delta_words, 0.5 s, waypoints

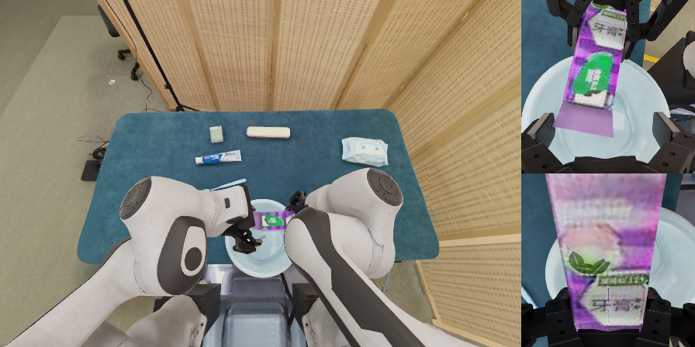R 86 611 103, -34 94 -1, 2 0 -100, 50. L -16 568 83, 52 85 0, 21 -14 -97, 85. Camera 803, 0 92 39, 100 0 0

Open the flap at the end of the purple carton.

R left 1 up 2 away 5 cw 1 close 40 L right 3 up 2 away 20 tipaway 0
